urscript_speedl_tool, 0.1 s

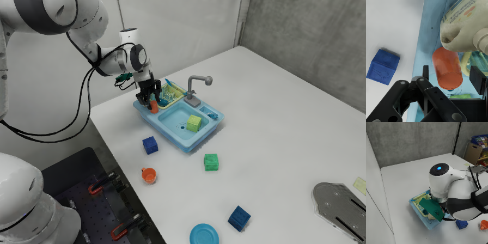R -137 687 726, 18 97 -13, 57 1 82, 60. Camera 828, 0 75 67, 100 0 0

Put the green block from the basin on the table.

speedl(in_tool([-0.029, -0.003, -0.087, -0.09, 0.08, -0.43]), a=5)
rq_move(82)
